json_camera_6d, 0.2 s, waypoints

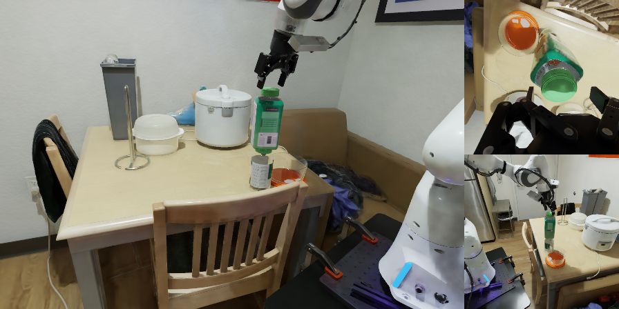R 119 -211 866, -21 79 57, -78 22 -59, 87. Camera 516, 6 -91 -41
{"arm": {"position": [0.119, -0.211, 0.866], "rotation": [0.588, 0.571, -0.573, -0.781, 0.217, -0.586], "gripper": 0.087}}

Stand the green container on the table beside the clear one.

{"arm": {"position": [0.123, -0.201, 0.872], "rotation": [0.609, 0.565, -0.557, -0.763, 0.226, -0.605], "gripper": 0.087}}
